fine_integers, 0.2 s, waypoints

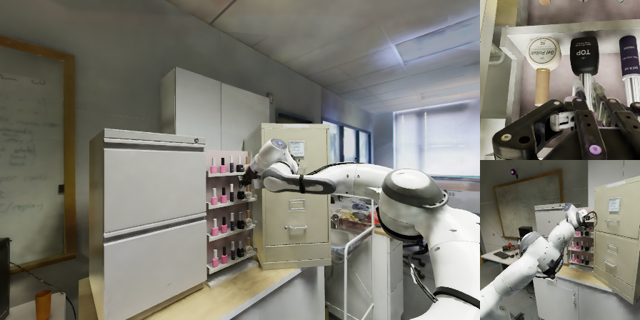R 813 -191 440, 81 -11 -57, 14 99 1, 15. Camera 35 452 573, 77 -63 1, -63 -77 -1
81304,-19150,43955,1570,21778,-695,1472

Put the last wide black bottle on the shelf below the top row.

82111,-19149,44029,1511,21632,-787,2
